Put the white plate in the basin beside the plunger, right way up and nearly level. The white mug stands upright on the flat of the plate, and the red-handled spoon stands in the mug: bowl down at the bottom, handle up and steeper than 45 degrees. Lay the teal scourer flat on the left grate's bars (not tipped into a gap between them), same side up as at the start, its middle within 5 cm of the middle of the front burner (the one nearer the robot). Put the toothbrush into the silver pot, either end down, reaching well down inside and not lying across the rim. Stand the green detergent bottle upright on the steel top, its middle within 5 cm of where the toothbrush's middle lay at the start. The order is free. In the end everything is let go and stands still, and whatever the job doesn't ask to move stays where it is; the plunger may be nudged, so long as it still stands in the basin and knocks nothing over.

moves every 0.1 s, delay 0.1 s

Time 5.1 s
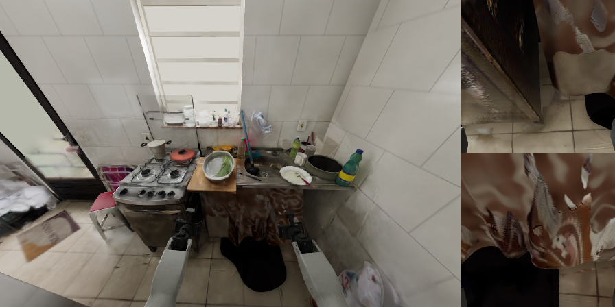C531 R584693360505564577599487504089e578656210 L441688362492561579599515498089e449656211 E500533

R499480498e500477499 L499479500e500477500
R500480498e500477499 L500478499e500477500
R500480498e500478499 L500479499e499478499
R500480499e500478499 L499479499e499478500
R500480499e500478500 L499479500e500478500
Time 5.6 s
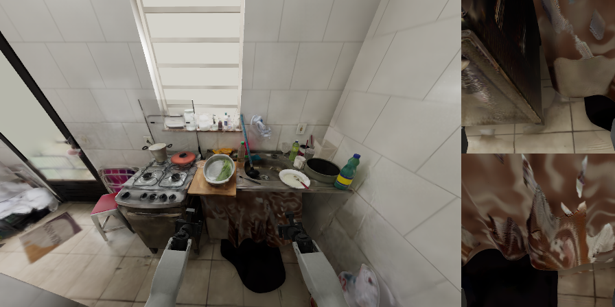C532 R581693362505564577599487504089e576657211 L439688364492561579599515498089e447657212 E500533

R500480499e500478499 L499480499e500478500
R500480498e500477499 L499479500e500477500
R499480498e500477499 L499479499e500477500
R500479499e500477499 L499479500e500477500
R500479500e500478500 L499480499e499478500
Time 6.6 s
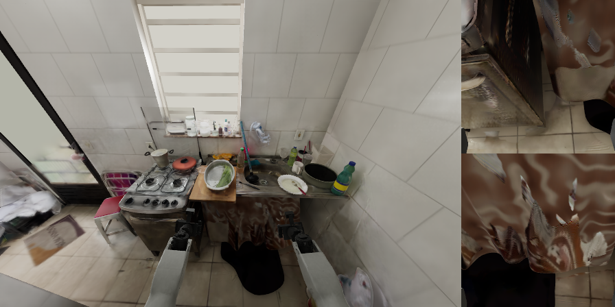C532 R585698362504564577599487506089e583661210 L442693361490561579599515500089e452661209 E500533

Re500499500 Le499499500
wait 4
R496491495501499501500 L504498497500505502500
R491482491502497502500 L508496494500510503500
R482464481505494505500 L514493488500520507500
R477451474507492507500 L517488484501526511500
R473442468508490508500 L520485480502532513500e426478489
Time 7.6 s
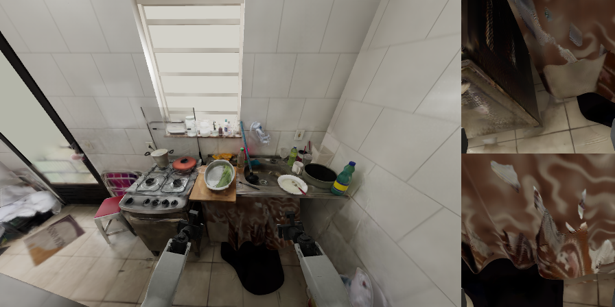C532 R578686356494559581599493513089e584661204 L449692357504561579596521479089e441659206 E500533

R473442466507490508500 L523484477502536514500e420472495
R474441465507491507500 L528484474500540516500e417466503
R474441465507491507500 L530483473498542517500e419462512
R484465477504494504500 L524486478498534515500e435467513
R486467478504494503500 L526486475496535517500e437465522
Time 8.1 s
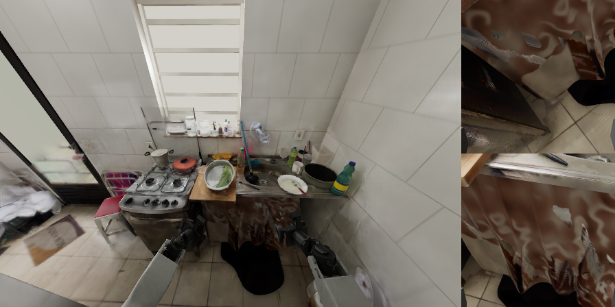C532 R566661342475548584596503527089e587658190 L458689350525564573577533445089e419651205 E500533

R482459473504493504500 L528482475494537519500e439462533
R482455475505493505500 L531482475491537522500e444459547
R487469482503495503500 L531481476489536524500e453460558
R496490491e510495494 L529479479488533525500e465463564
R499496496e511496497 L528479479488533526500e477467569
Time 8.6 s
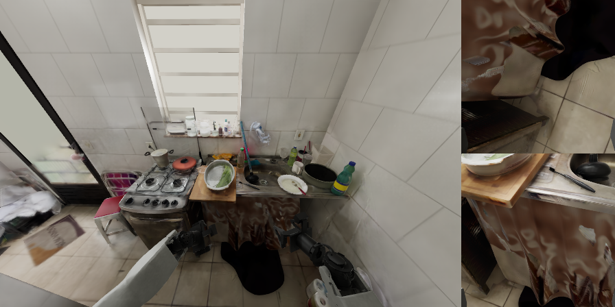C532 R559646332464541584593507536089e590656184 L473686338538579548533537413089e399639217 E500533

R501498499 L525482481489528523500e486473562
L521484484490524521500e492478555
R499499499 L513485491494517515500e495483541
L505487498497510510500e497488527
L499489506500503504500
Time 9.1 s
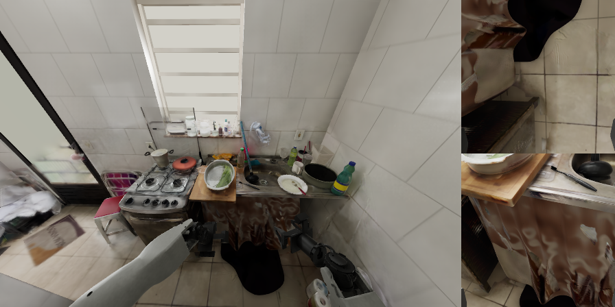C532 R559645332464542584593507536089e592656184 L482683330530592525497527404089e395633234 E500533

R500498500 L497493506
L499498500
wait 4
B505500498
B510500496
B515499494
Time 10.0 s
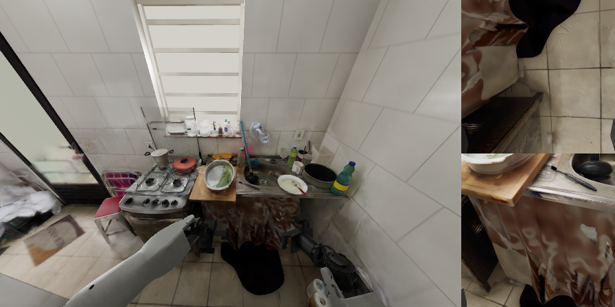C532 R559645332464542584593507536089e592656184 L482680333529592526495528404089e394631238 E500533

B518499494
B520499493
B520499492
B520499492
B520499492
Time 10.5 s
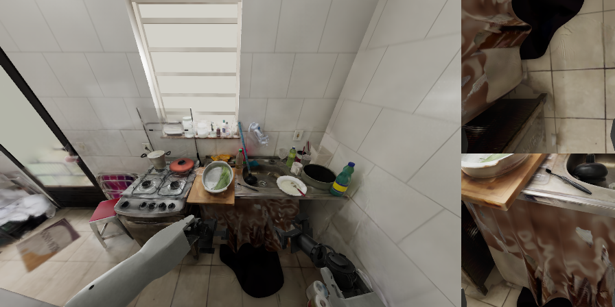C531 R562639329467542585594507534089e591649180 L485674332529592525492528404089e395625239 E500533

B520498492
B520498492
B520498492
B520498492
B520498492
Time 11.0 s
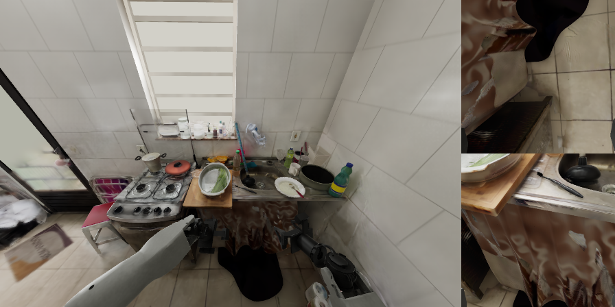C532 R560646330466542585594507534089e589657181 L483681333529592525492528404089e393632240 E500533

B520499493
B520499493
B520499492
B520498492
B520498492
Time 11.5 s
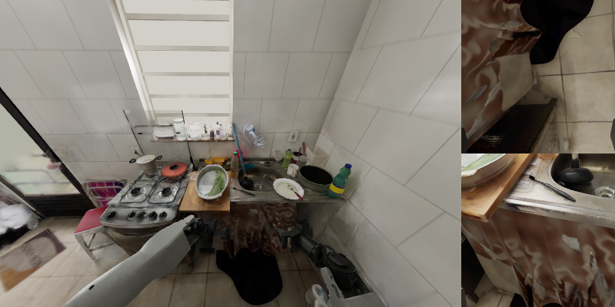C531 R558639332466542584594507534089e588649183 L480674335529592525493528404089e391625241 E500533

B520498492
B520498492
B520499492
B520499492
B520499492
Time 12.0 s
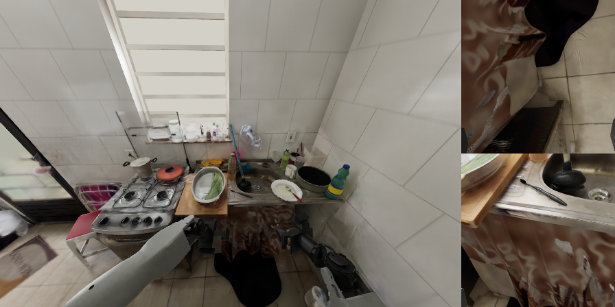C531 R557641330468542585594507532089e584651181 L480675334530592524491528405089e388626243 E500533

B520498492
B520498492
B520498493
B520498492
B520499492
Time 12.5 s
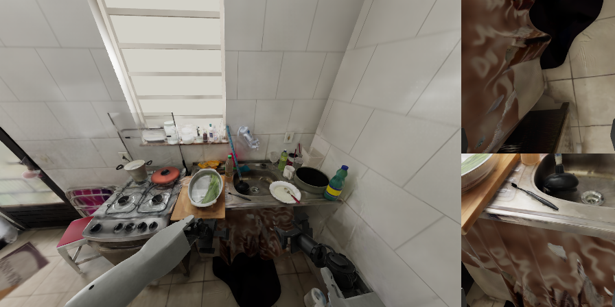C532 R559643332466542584594507534089e588653183 L482677335529592525492528404089e392628242 E500533

B520499492
B520499492
B520499492
B520498493
B521498493
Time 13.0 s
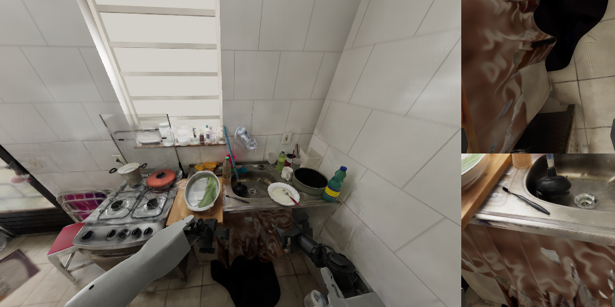C532 R560640330466542584594507535089e590650181 L482675332529592525493528404089e393626239 E500533

B521498492
B521498492
B520499492
B520499492
B520499492
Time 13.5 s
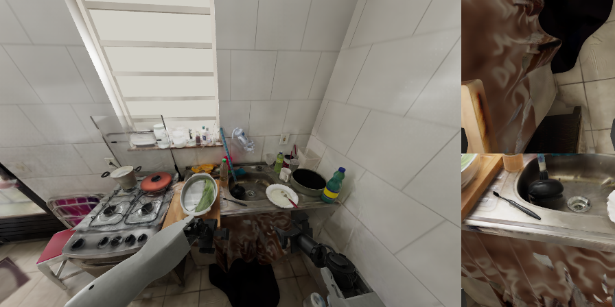C531 R558639332466542584594507534089e588650183 L481674334529592525493528404089e391625241 E500533

B520499492
B520498492
B520498492
B520498492
B520499492
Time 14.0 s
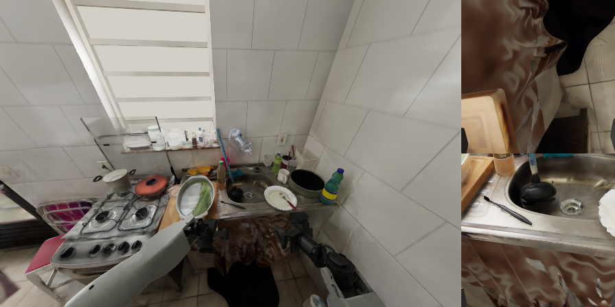C532 R555642335466542584594507534089e584652186 L478677338529592525493528404089e388628245 E500533

B520499492
B520499492
B520499492
B520498493
B520498493
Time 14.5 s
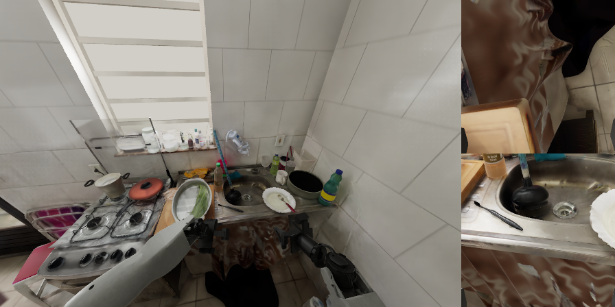C531 R560643330465542584593507535089e590654181 L482678332529592525494528404089e393629238 E500533

B520498492
B520499492
B521499492
B521499492
B521499492
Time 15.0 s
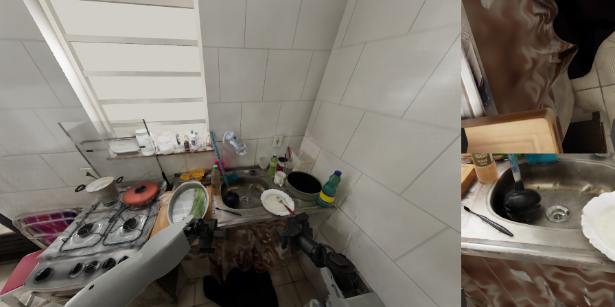C531 R559640331467542585594507534089e588650181 L482675333529592525492528404089e391626241 E500533

B520498492
B520498492
B520498492
B520499492
B520499492
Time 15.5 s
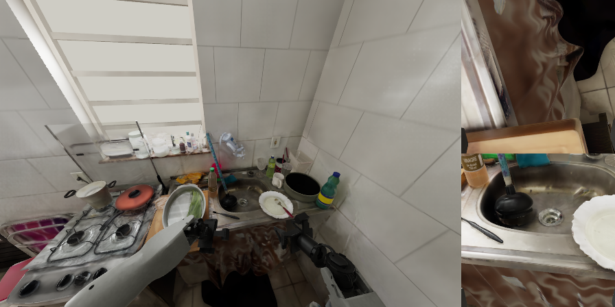C531 R558640333466542584594507535089e588651184 L481675335529592525493528404089e391626242 E500533

B520499493
B520499492
B520499492
B520499492
B520499492
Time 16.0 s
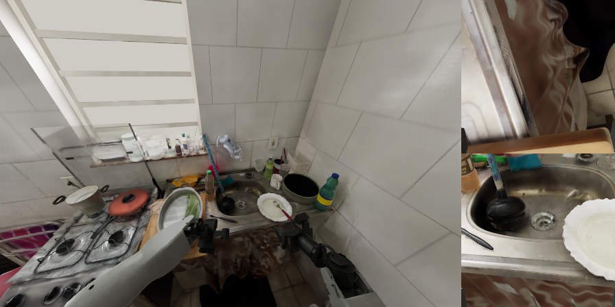C532 R558643331467542585594507534089e587653182 L481678334529592525492528404089e391629242 E500533

B520499492
B520498492
B521498492
B521498492
B521499493
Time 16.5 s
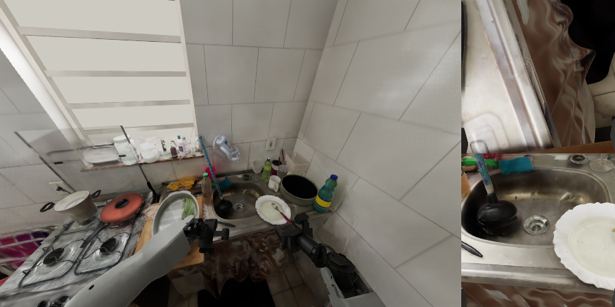C532 R559644331466542584594507534089e589654182 L482678334529592525493528404089e392629241 E500533

B520499493
B520499492
B520499492
B520499492
B520499492
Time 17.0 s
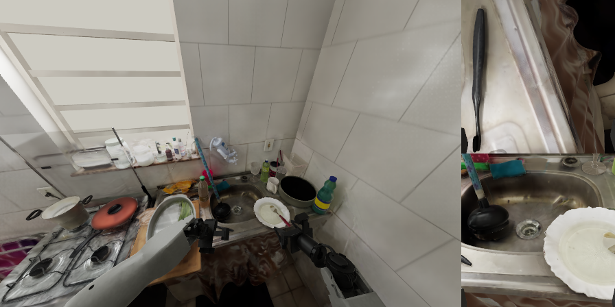C532 R558645329466542584593507535089e588655181 L480680331529592525493528404089e391631238 E500533

B520499492
B520499492
B520499492
B520499492
B520498492
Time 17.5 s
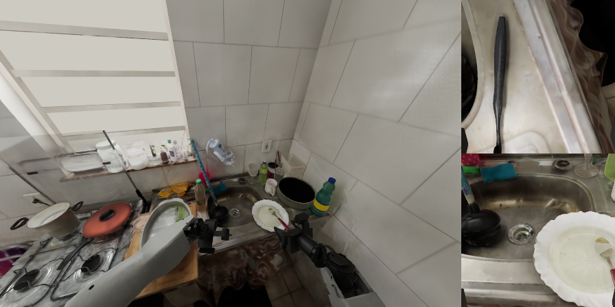C531 R556639335465542584593507535089e587649187 L478674337529592525494528404089e390625242 E500533

B521498492
B521498492
B521499493
B520499493
B520499492
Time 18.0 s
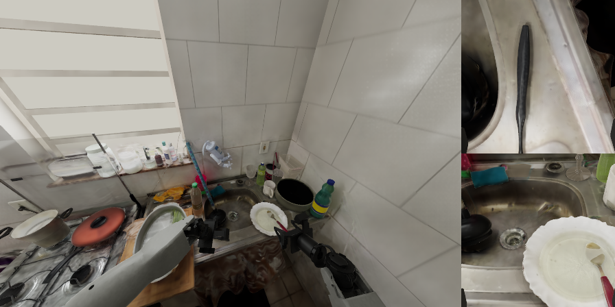C532 R560641331467542585594507534089e589651182 L483676334529592525492528404089e392627241 E500533

B520499492
B520499492
B520499492
B520499492
B515499495
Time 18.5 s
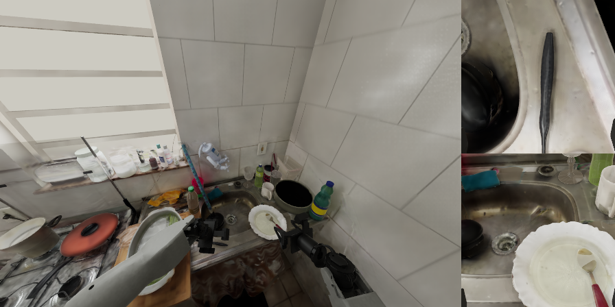C532 R557641329466542584594507534089e586652180 L479676332529592525492528404089e389627238 E500533

B510499497
B506499498
hold
hold
hold
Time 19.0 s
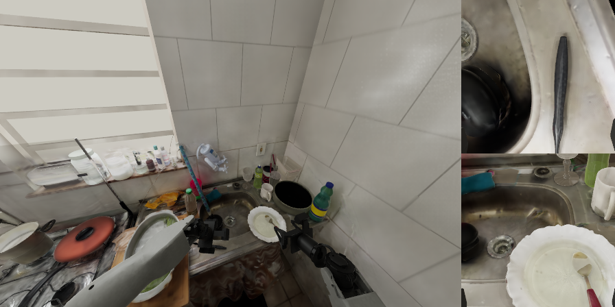C531 R559644335467542585594507534089e588654186 L482679338529592525492528404089e391630246 E502535

hold
E625564
E625564
E591527
E528499
hold
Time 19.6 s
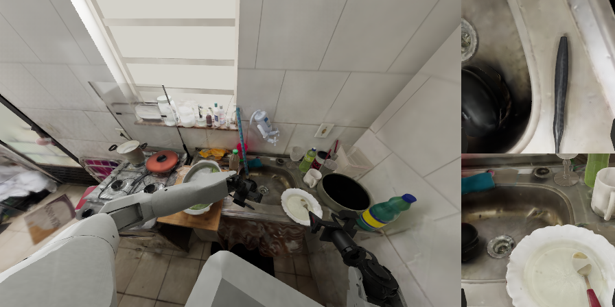C544 R593635300505542591599507491089e557645153 L524670336537592510453528416089e404621289 E525546

hold
L504509498500501503485
L509518495499502505485
L517533490499503509460
L526539489499503511469
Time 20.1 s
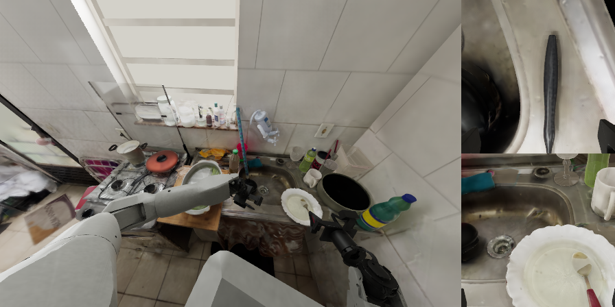C544 R593635300505542591599507491089e557645153 L524677334531595509450524417067e406622290 E525546

L523536492499502509472
L518528497500501504491
L508519502e514511492
L501517502e507508491
L500513500
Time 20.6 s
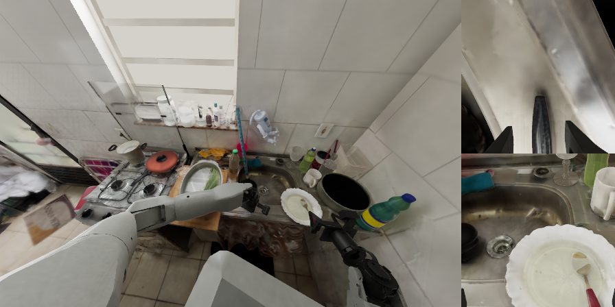C544 R593635300505542591599507491089e557645153 L532691331521597508445519418032e419628291 E525546

L500512497
L500505497499501500468
L502501498500501500468
L501501498500501500482
L501501498500500500488
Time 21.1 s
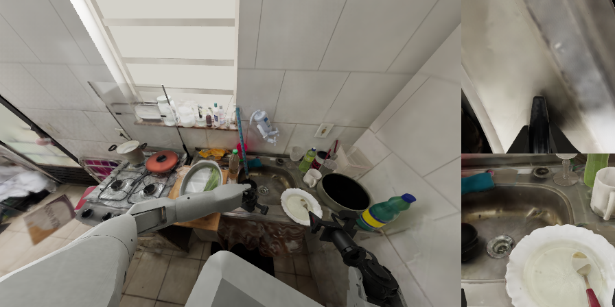C544 R593635300505542591599507491089e557645153 L532695332521597508445519418013e419630289 E525546

L501500498499500500488
L501501498499500500488
L503492497
L505483496
L509468494
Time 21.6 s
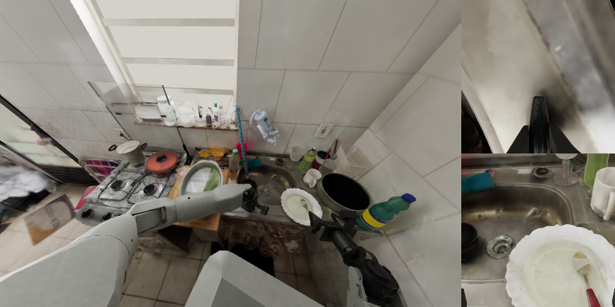C544 R593635300505542591599507491089e557645153 L532694331521598508445518418013e420629290 E525546

L514455494
L513457498e507498506
L510466502e507500502
L505483500
L502497494
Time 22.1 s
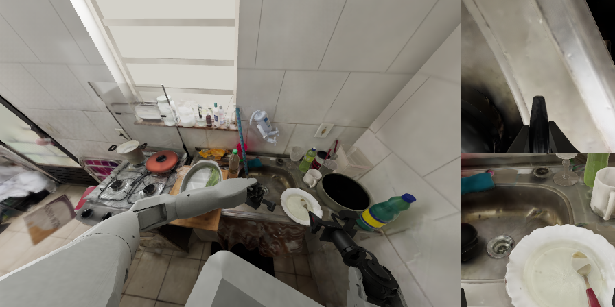C544 R593635300505542591599507491089e557645153 L537678329521597509446519418013e422628292 E525546

L500499497
L500497500
L500497500
L500497500
L500498500
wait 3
L498489500500499498490
L496479500500498495490
L493457501501497489490
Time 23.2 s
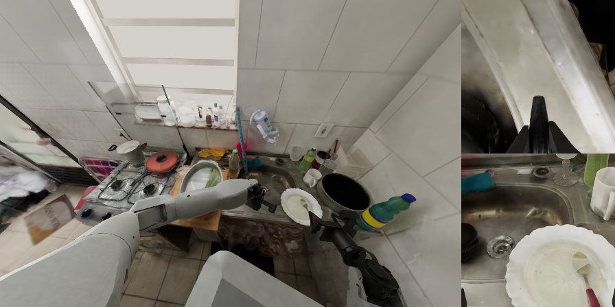C544 R593635300505542591599507491089e557645153 L537674327524597507446519418013e419628291 E525546

L486444504501495486490
L481436503501494485490e469497480
L479436502501493484490e472500475
L469441500501491484490
L461447499501490485490
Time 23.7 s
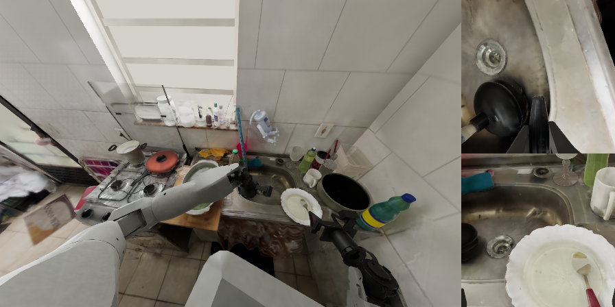C544 R593635300505542591599507491089e557645153 L531645331547587513462533413013e408627285 E525546

L445461507502487488490
L435467513503484488490e457496441
L423474515503482489490e458498427
L410476518504479489490e459499414
L397476522505476488490e463499403
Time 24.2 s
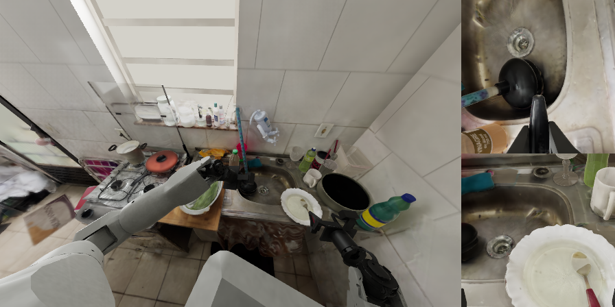C544 R593635300505542591599507491089e557645153 L511630336557578525484540410013e394625269 E525546

L383475527506472487490e468500393
L370475530507469487490e475501387
L358475532507466486490e482502384
L348474533508464486490e490503385
L340475534508462486490e498504390
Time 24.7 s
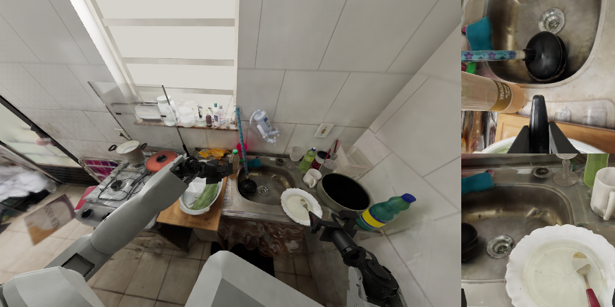C544 R593635300505542591599507491089e557645153 L492624343560571538504544410012e389627252 E525546

L335476533508462486490e506505400
L336477531507462487490e512506414
L345481527507464488490e516507432
L360485524506467488490e518508453
L382487520505472489490e518509474
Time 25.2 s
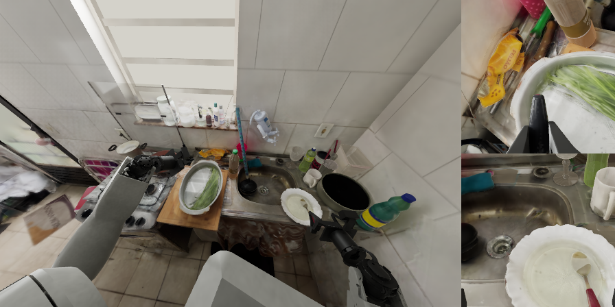C544 R593635300505542591599507491089e557645153 L444613356549556566546548425012e391630228 E525546

L410492517503478491490
L435492519503484491490
L437485523504485492490
L433485527505483492490
L433489530505483492490
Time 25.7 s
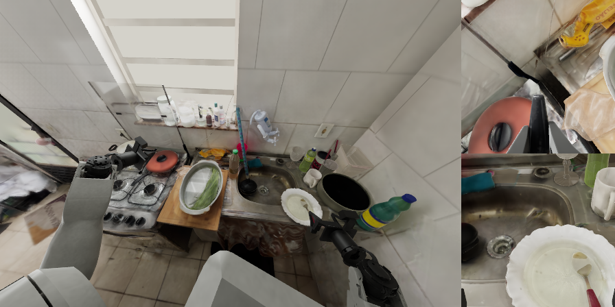C544 R593635300505542591599507491089e557645153 L401608366530545584575543450012e397634226 E525546

L437490534505484492490
L438490537505484492490
L440489542506485491490
L440489544506485491490
L443492547506485492490e500492551
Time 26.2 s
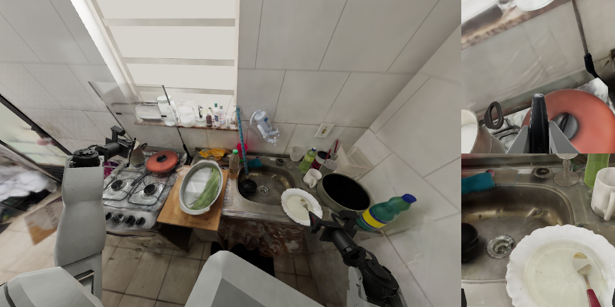C544 R593635300505542591599507491089e557645153 L370605384511535593591533477012e400636244 E525546

L445491549506486492490
L448492548506487492490
L469492533504492495490
L469492532504492495490
L478495522503494497490
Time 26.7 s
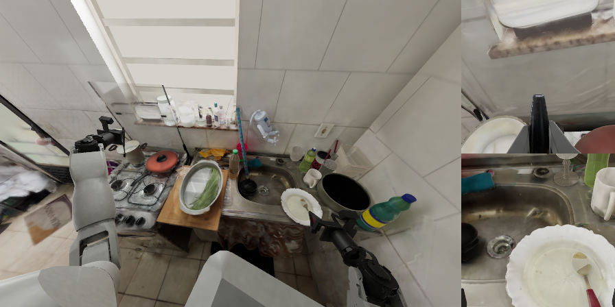C544 R593635300505542591599507491089e557645153 L346603405494527596598522500012e401631267 E525546

L466496529504491495490
L478493522503494497490
L468496529503491495490
L476492523503494497490
L468494528504492495490
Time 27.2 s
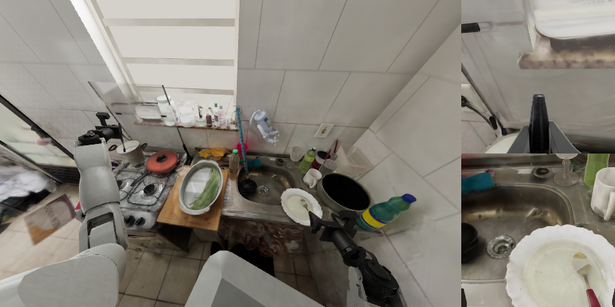C544 R593635300505542591599507491089e557645153 L333604416484525596598515513012e401626279 E525546

L475492523504494496490
L469493527504492495490
L475493524503493497490
L469497526503492496490
L476498520503494497490
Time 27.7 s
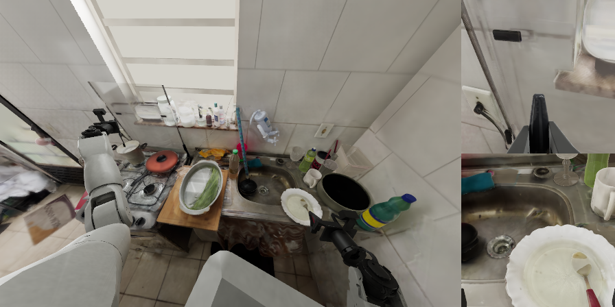C544 R593635300505542591599507491089e557645153 L320604428474522594597507525012e401616294 E525546

L473500521503493496490
L477499519504493496490
L483522509502494496490
L491539500502496498490
L498556490
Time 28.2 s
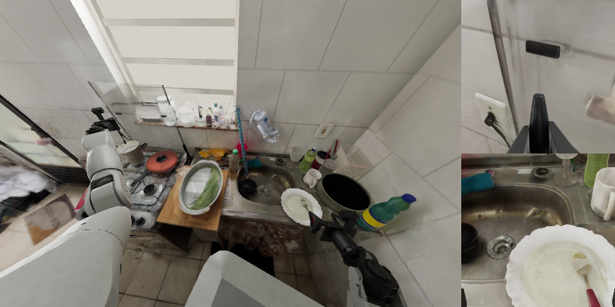C544 R593635300505542591599507491089e557645153 L310607436466518592594500535012e401606304 E525546

L505567485
L509561485
L508553487
L505541490
L503535492
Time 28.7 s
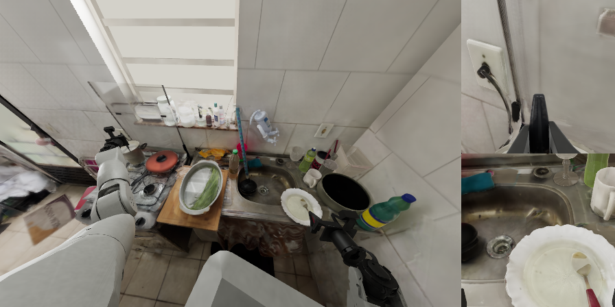C544 R593635300505542591599507491089e557645153 L313638429465520592593500536012e404613300 E525546

L500526494
L500522496
L500512498
L500504499
hold
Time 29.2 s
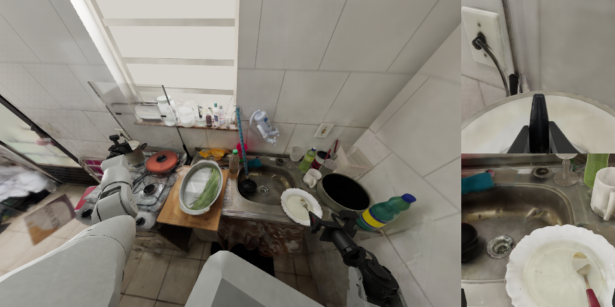C544 R593635300505542591599507491089e557645153 L313647428465519592593500536012e404614299 E525546

hold
L499499500500500500533
L499499500500500500534
L499498500500500500527
L497497499500499500508
